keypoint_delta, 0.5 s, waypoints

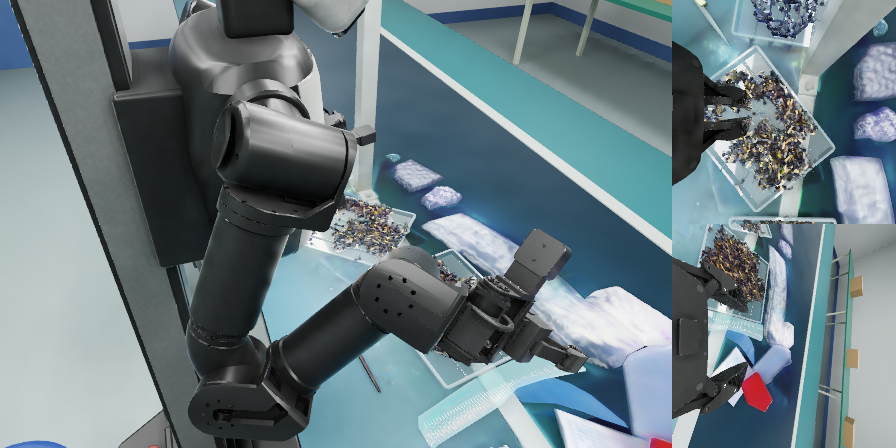R 324 587 490, 66 60 45, 57 -1 -82, 92. L 6 770 1049, 15 99 7, 45 0 -89, 14. Camera 812, 0 61 79, 100 0 0

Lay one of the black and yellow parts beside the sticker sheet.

L505524501500500500500500500
